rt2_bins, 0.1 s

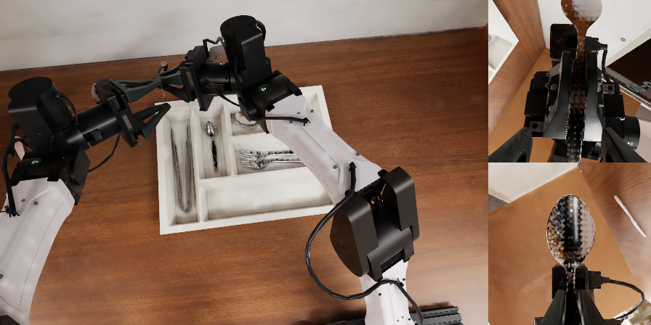R 513 121 248, 22 95 -23, -48 -10 -87, 10. L 470 121 265, 50 -84 -20, 50 9 86, 46. Camera 162 9 756, 32 -5 -95, -11 -99 1

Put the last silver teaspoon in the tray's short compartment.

0 128 128 127 128 127 128 255 128 128 129 128 127 129 121
